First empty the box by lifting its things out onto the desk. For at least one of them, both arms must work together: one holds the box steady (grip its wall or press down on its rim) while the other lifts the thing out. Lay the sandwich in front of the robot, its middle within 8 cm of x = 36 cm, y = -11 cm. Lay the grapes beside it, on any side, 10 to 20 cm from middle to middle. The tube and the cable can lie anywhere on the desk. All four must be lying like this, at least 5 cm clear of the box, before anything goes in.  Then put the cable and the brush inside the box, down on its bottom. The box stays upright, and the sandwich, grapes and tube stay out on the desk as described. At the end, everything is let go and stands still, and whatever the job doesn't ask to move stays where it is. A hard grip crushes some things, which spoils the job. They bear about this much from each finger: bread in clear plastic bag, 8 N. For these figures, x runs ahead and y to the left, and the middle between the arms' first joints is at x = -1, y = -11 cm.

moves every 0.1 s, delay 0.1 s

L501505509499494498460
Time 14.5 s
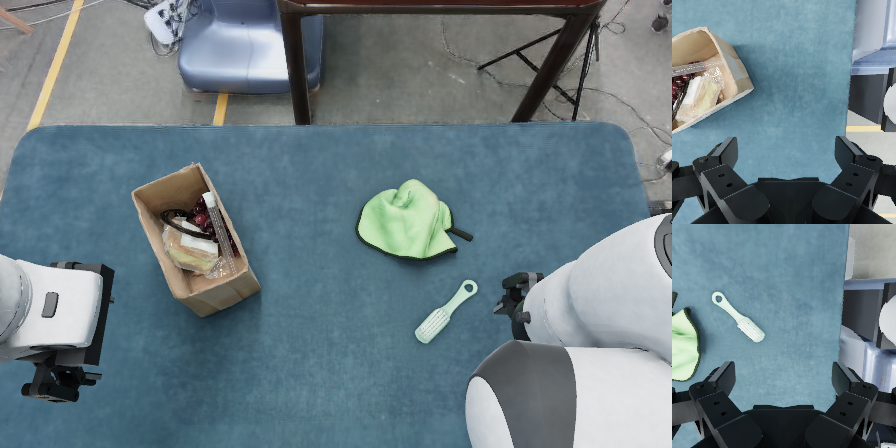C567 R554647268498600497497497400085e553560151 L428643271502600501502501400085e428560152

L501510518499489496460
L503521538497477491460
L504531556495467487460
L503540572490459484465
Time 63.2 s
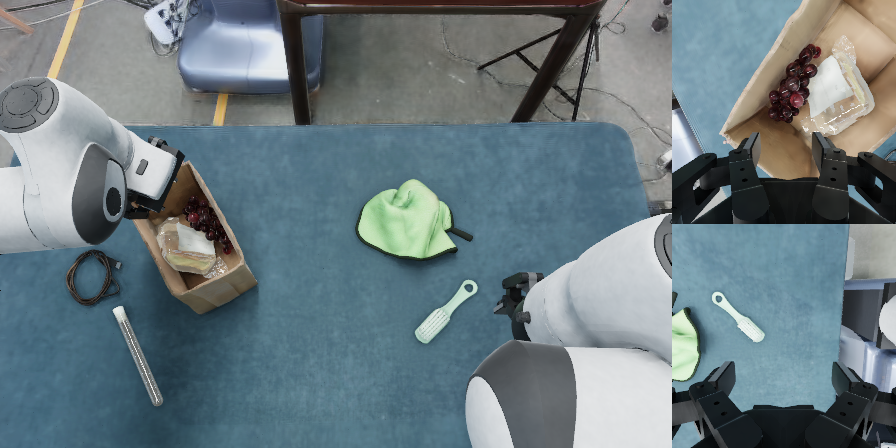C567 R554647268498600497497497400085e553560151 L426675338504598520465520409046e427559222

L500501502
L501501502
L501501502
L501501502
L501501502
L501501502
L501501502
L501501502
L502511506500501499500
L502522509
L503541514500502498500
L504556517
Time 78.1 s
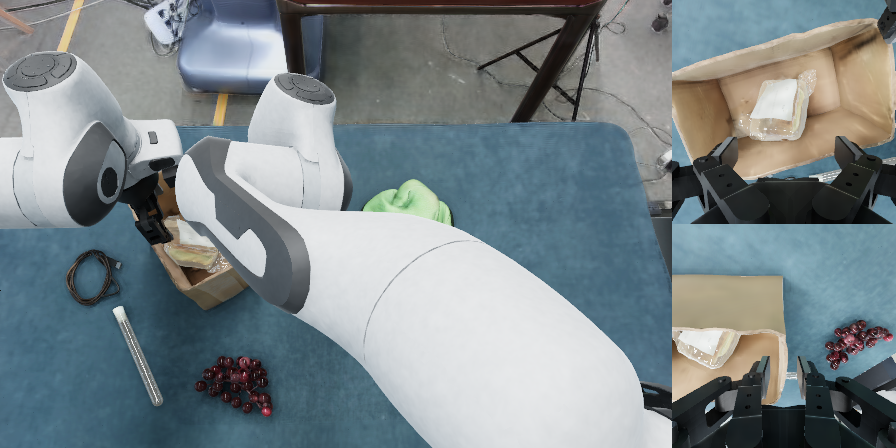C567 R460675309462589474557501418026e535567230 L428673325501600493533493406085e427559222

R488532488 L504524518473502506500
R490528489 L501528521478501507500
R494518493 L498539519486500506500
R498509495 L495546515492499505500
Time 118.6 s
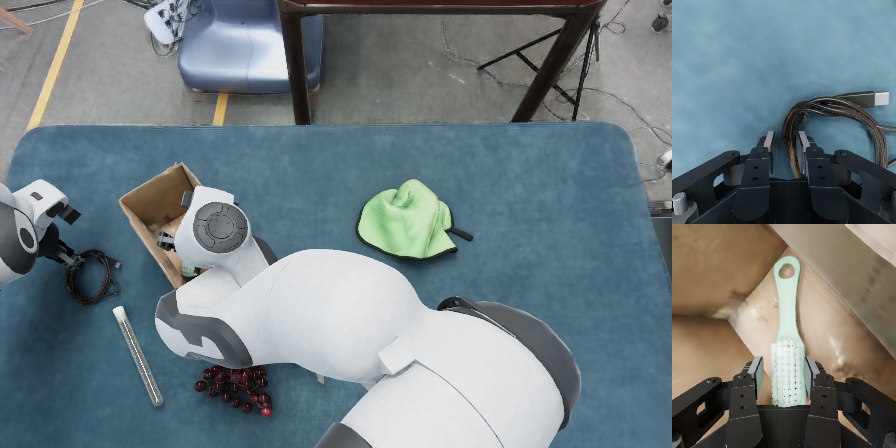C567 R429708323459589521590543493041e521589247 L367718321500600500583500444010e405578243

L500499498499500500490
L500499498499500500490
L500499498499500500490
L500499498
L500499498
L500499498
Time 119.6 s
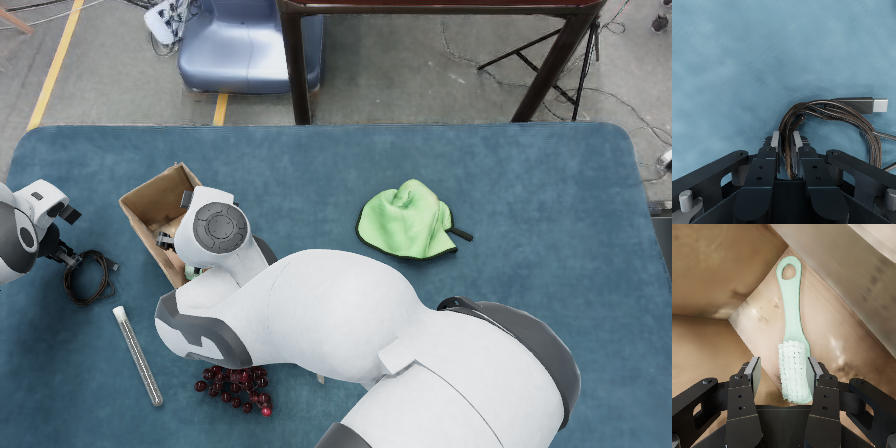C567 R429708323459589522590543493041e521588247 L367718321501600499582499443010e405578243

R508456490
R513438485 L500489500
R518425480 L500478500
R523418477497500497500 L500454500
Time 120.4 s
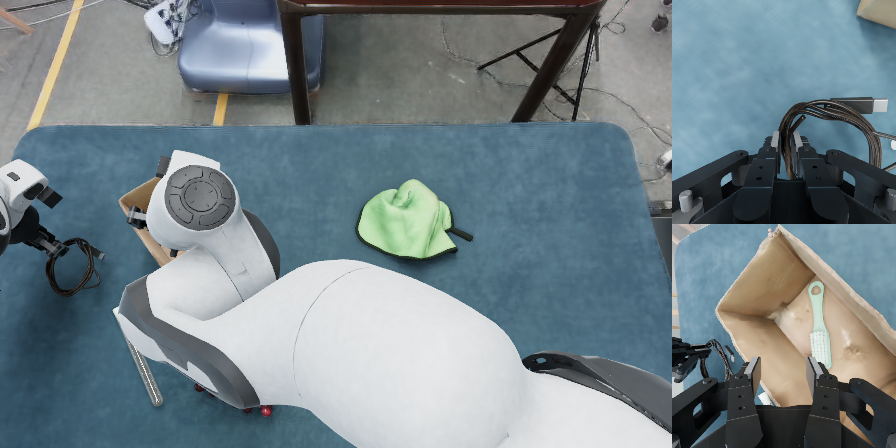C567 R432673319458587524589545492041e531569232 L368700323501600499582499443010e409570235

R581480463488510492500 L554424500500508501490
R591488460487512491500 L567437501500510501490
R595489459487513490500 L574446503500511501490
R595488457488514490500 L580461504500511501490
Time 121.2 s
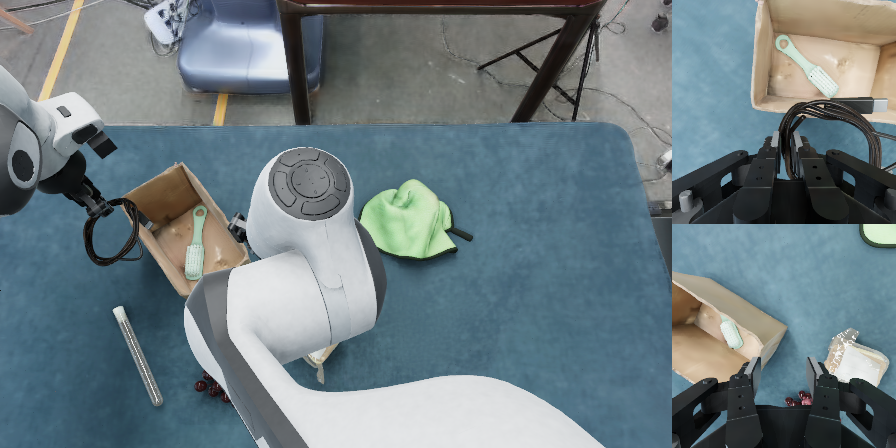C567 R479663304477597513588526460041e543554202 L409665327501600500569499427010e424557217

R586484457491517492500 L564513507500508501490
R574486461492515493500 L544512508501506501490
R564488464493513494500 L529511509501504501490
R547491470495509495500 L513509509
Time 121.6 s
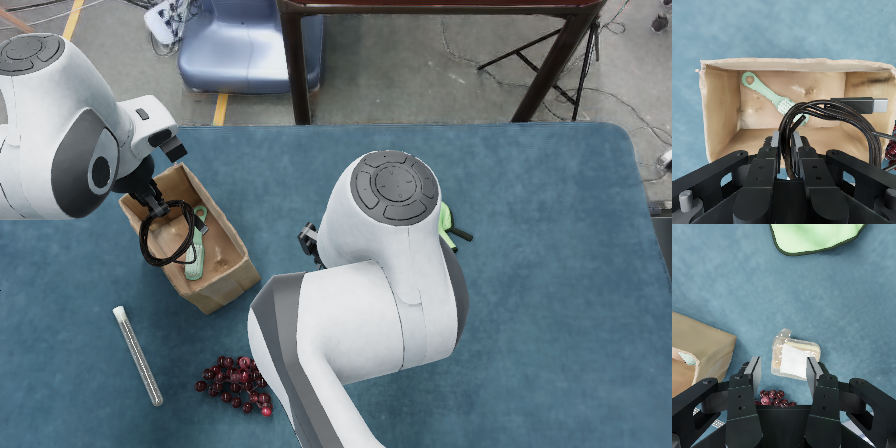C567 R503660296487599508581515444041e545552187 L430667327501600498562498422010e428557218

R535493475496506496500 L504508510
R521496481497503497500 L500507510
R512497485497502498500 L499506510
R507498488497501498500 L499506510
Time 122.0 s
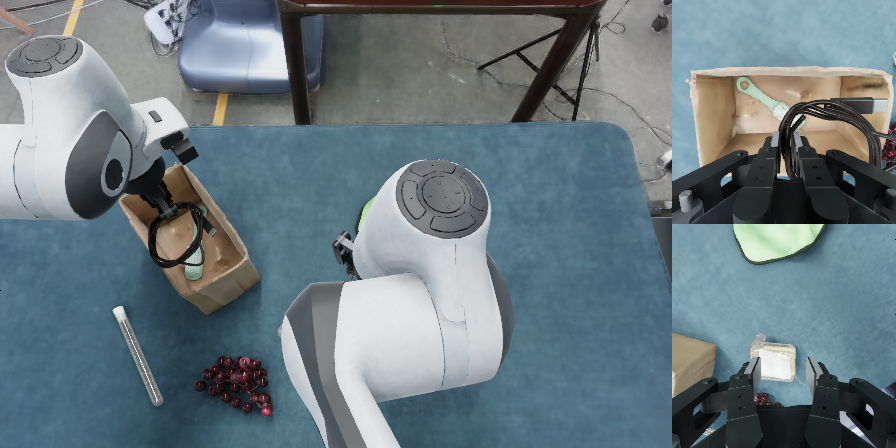C567 R513658292491599507577512438041e545552180 L432668327500600498561498421010e428558218

R505498490 L499506510
R504498491 L500505510
R504498491 L500504508
R503498493 L500502506
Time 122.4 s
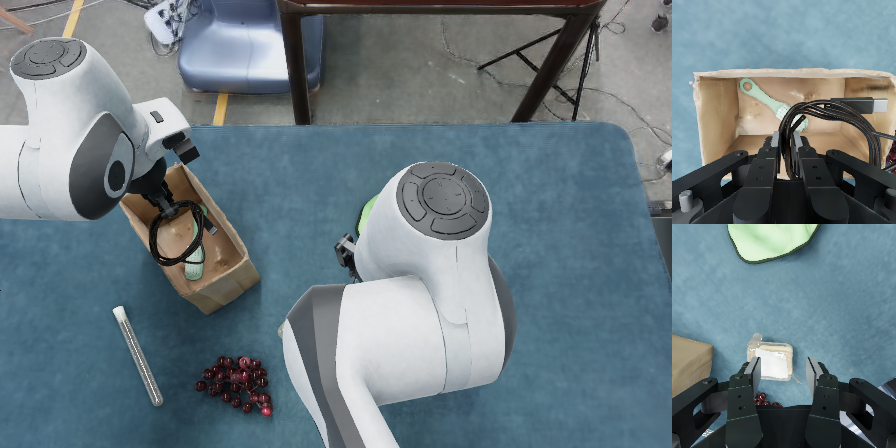C567 R513658290492600505577510437041e545552179 L432669328500600499561499421010e428558219

R502498495 L499500503
R501498497 L499499501
L499498500
hold
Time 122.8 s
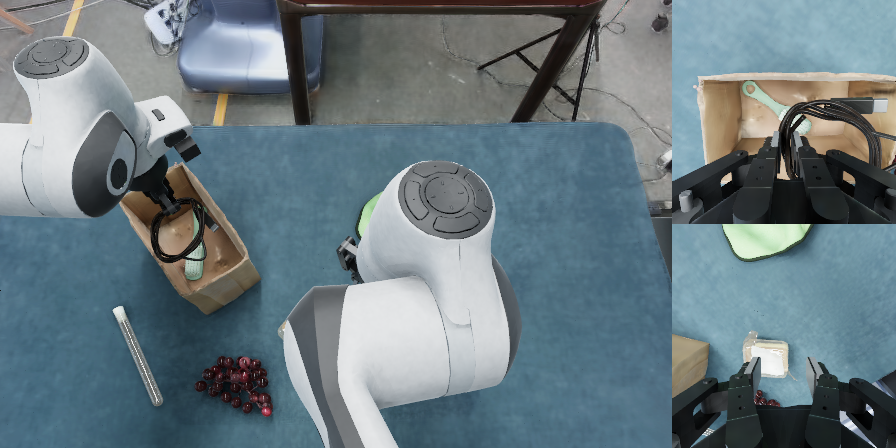C567 R514657289492600504577509437041e545553178 L432669330500600499561500421010e428558220

hold
L501499498
L501499498
L500499498
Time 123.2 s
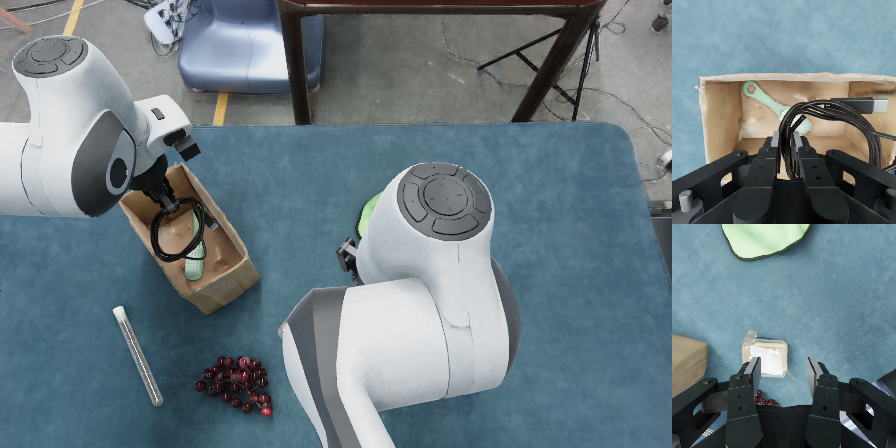C567 R514658289492600504577509437041e545553177 L432669330500600500561500421010e428558221

L500500498
L500500498
L500500498
L500511497
L499522497
L499542496
L499559497
L499570498
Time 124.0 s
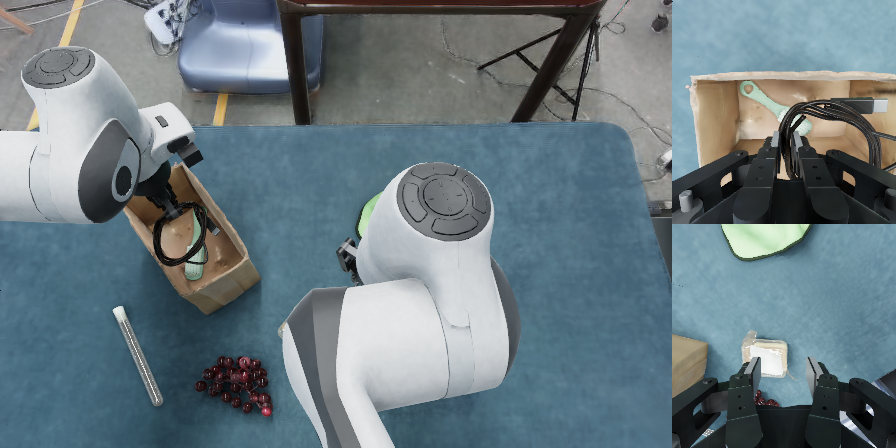C567 R514658289492600504577509437041e545553177 L432676329500600499561500421010e427560224

L499575500
L499572501
L498568502
L497556503
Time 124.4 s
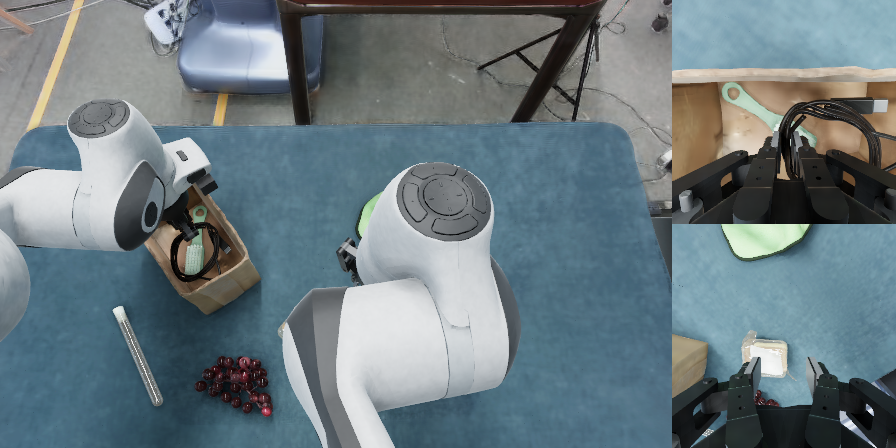C567 R514658289492600504577509437041e545553177 L433697328500600499561499421010e427565233

L497545503
L497534504
L497526504
L497516505
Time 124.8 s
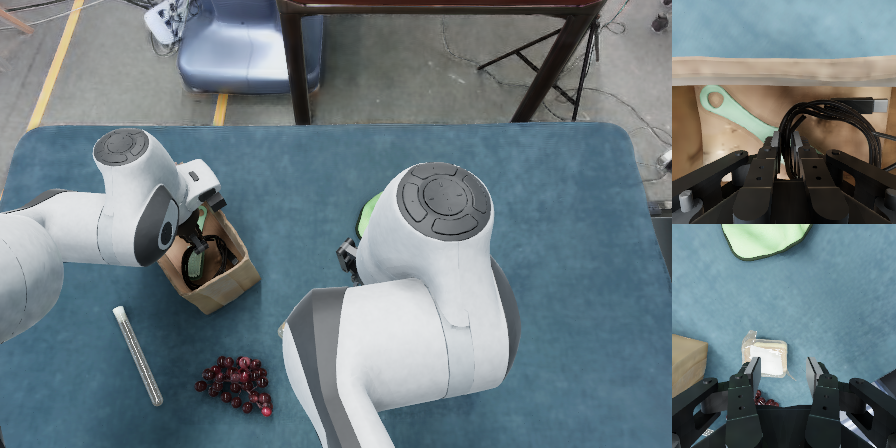C567 R514658289492600504577509437041e545553177 L433708327501600498561498421010e426570239

L496509505
L496505506
L496503506
L497503506
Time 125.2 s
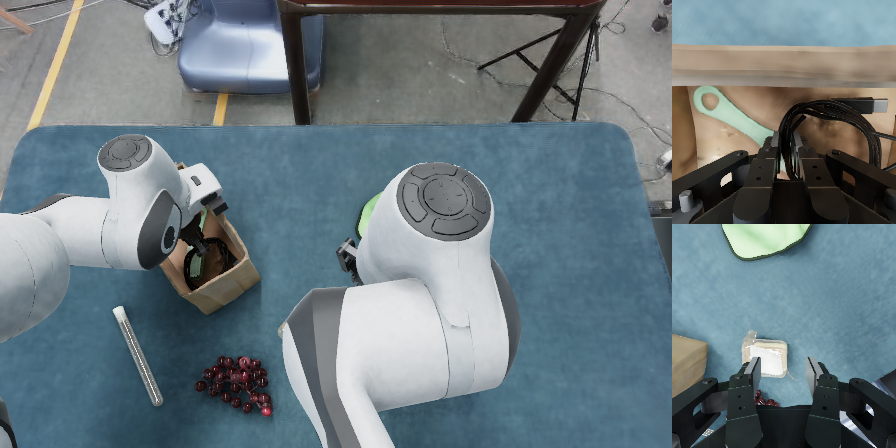C567 R514658289492600504577509437041e545553177 L432711327501600498561498421010e426571241

L497503505
L498503504
L499503503
L501503502
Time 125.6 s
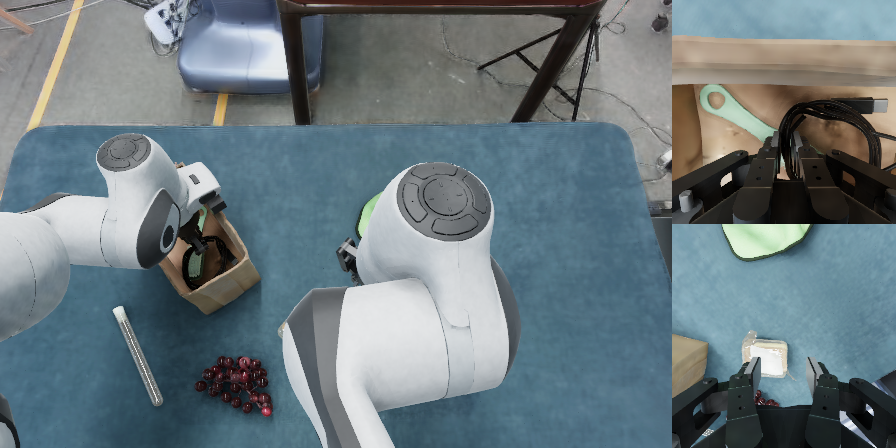C567 R514657289492600504577509437041e545553177 L431711328500600499561499421010e426571241

L501501501
hold
hold
hold
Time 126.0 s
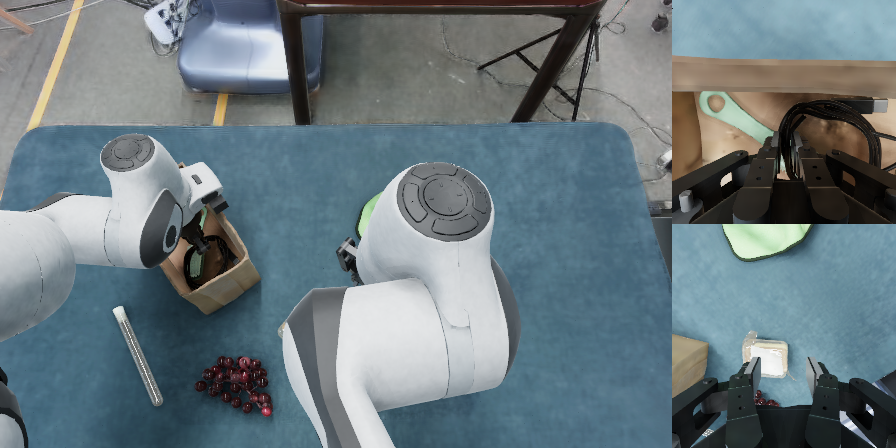C567 R514658289492600504577509437041e545553177 L432712329500600499561500421010e426572242

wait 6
L500499499500500500535
L500499499500500500535
L500499499500500500534
L500499499500500500524
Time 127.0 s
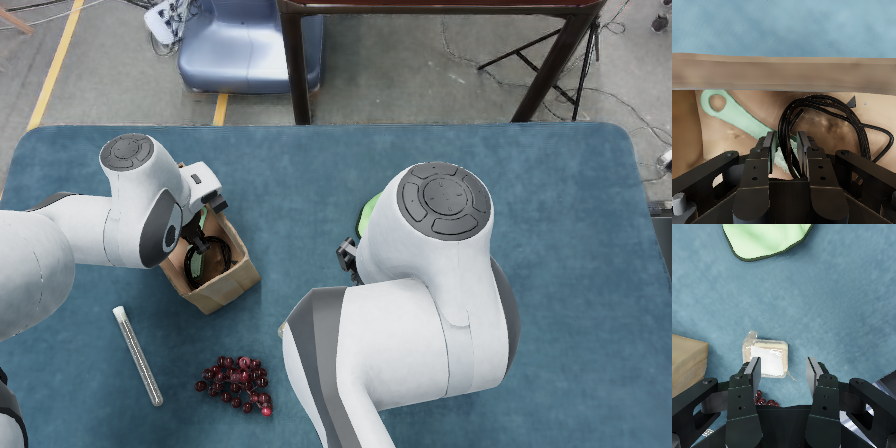C567 R514658289492600505577509437041e545553178 L432712329500600499561500421030e426572242

L500499499500500500515
L500499499500500500506
hold
hold
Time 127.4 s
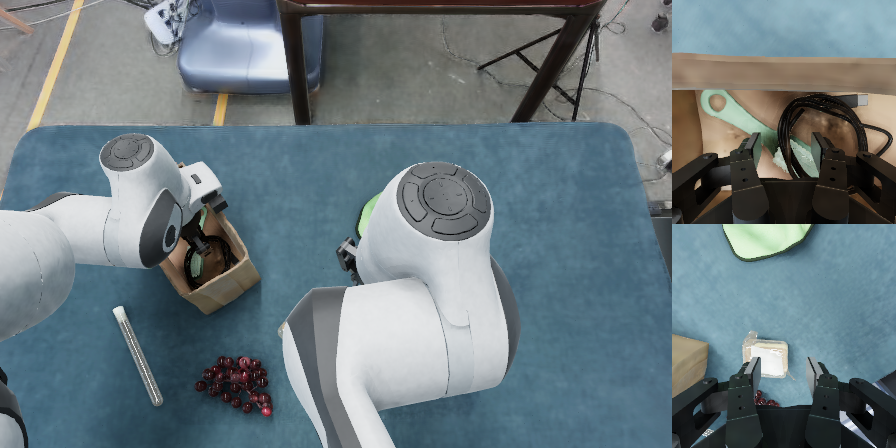C567 R514658289492600505577509437041e545553178 L432712329500600500561500421045e426572241

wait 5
L500490498
L500480498
L500461498
L500446496
L501427495
L502414494
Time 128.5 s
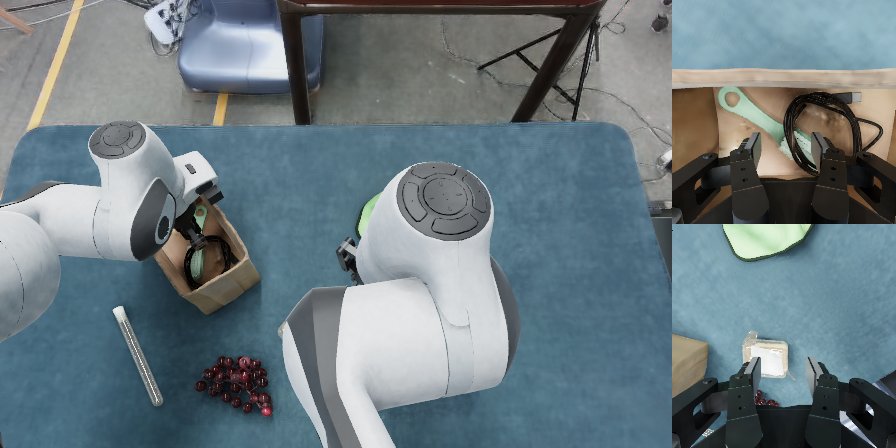C567 R514658289492600505577509437041e545553178 L431699330498600501561502421045e427567235

L502413492
L502417492499500497500
L496432487499500496500
L489446482498501496500
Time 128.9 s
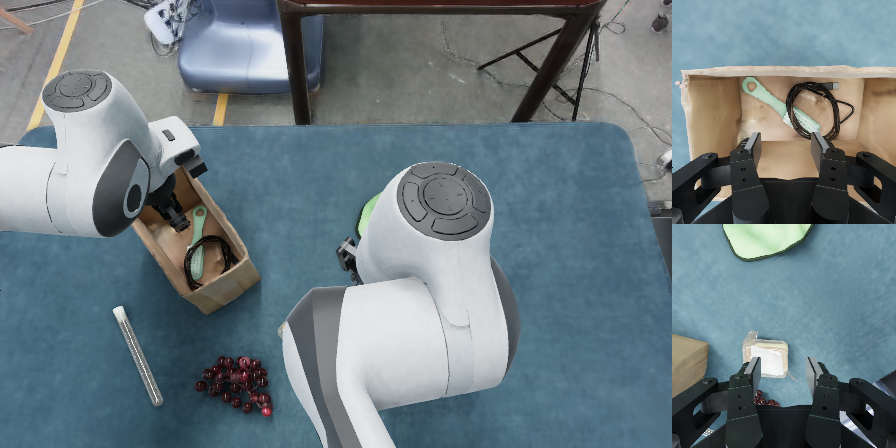C567 R514658289492600505577509437041e545553178 L430674329496600502562504422045e428559222

L488465482498502496500
L489477482498502496500
L495490486498502496500
L501498490498502496500
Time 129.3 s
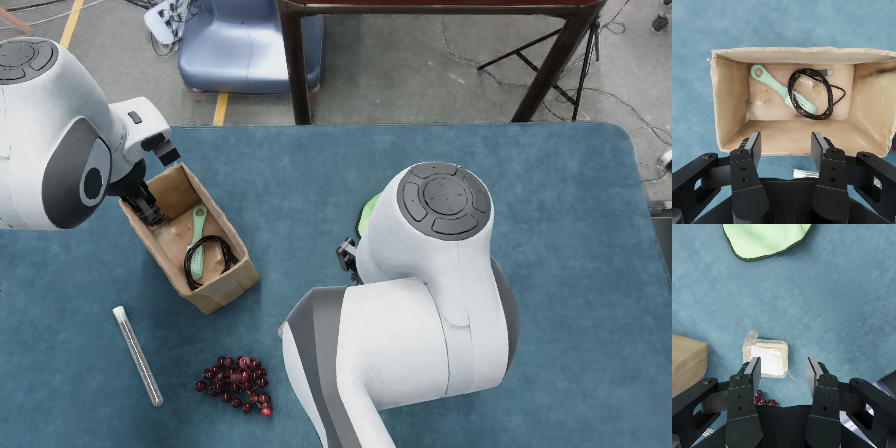C567 R514658289492600505577509437041e545553178 L425664325496600502562504422045e427556214

L504501493498502496500
L506502495498502495500
L506501496498502495500
L505501497498502496500
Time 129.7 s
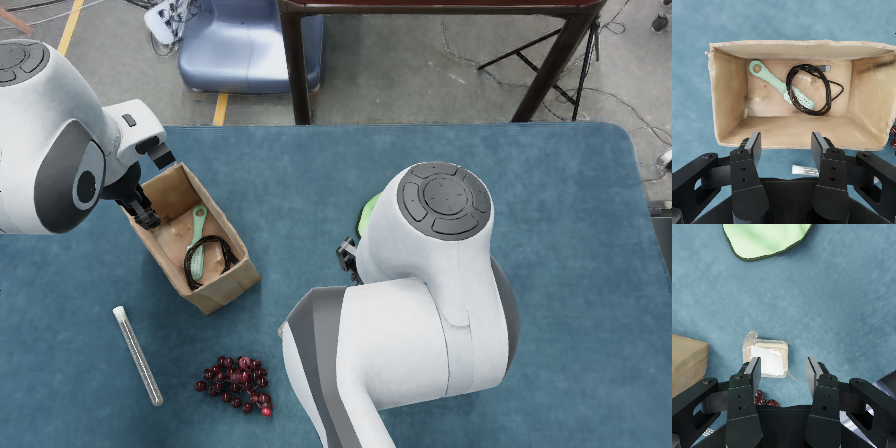C567 R514658289492600505577509437041e545553178 L425664324497600501562503421045e427555212

L503500498498501497500
L502500499
hold
L501499502
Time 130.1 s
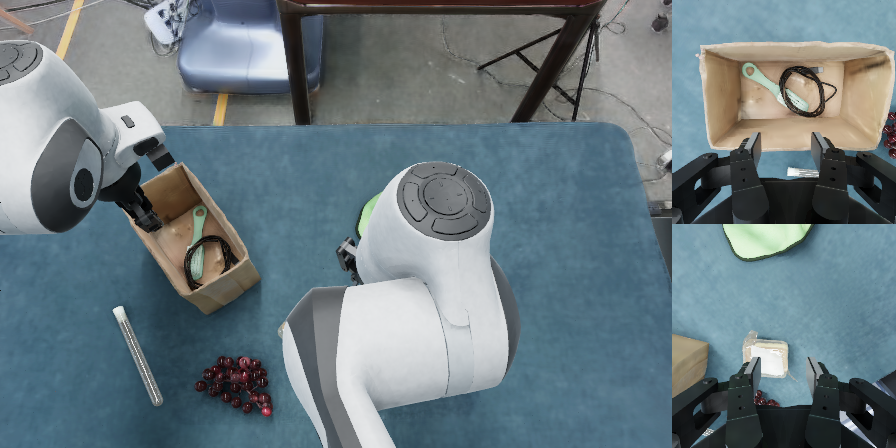C567 R514658289492600505577509437041e545553178 L425664323500600500561500421045e427555212

L501499502
L501499502
L501499502
L500500502
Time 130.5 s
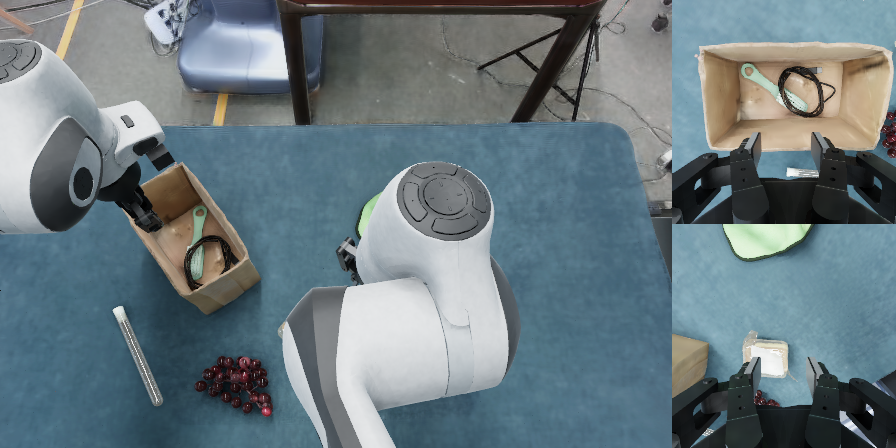C567 R514658289492600505577509437041e545553178 L426664323500600500561500421045e427555212

hold
hold
hold
hold
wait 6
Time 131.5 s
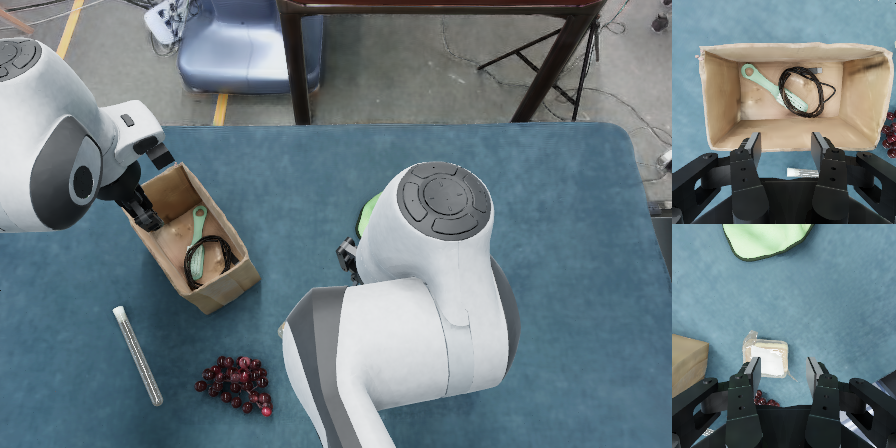C567 R514658289492600505577509437041e545553178 L426664323500600499561499421045e427556213

hold
hold
hold
hold
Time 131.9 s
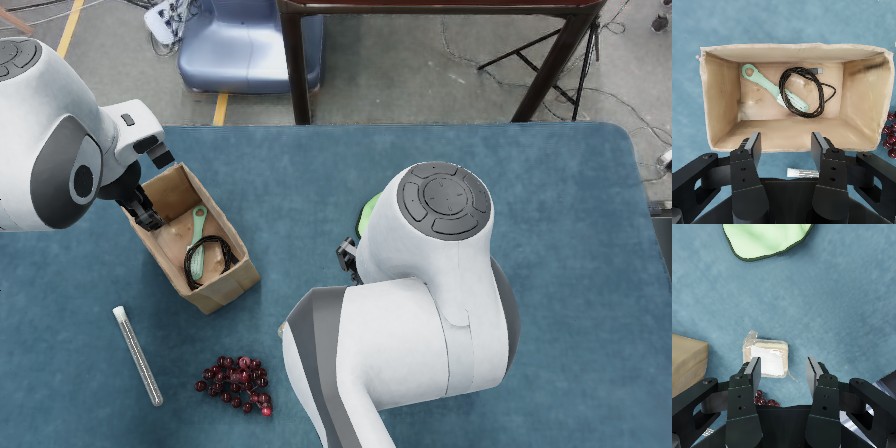C567 R514658289492600505577509437041e545553178 L426664323500600499561499421045e427556213

hold
hold
hold
hold
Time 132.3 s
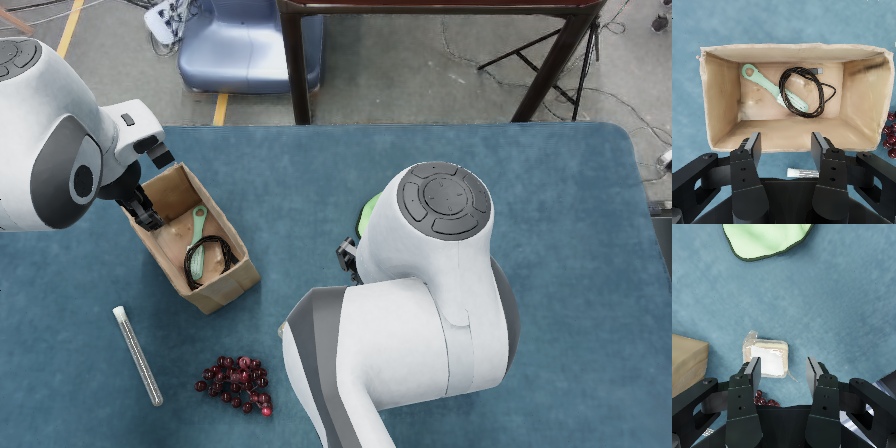C567 R514658289492600505577509437041e545553178 L426664323500600499561499421045e427556213

done
